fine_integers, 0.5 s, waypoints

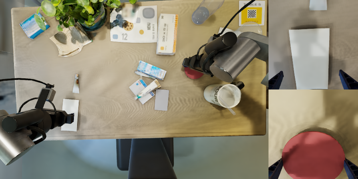R 388 -235 26, 5 -2 -100, -34 -94 0, 89. L 213 345 78, 3 -1 -100, -14 -99 1, 83. Camera 333 25 699, -5 2 -100, -3 -100 -2
38754,-23455,2633,30829,-5474,813,8945,21349,34485,7837,31262,-2134,510,8319

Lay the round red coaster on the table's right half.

38746,-23385,1702,30869,-5470,950,10340,21347,34487,7834,31262,-2129,522,8380
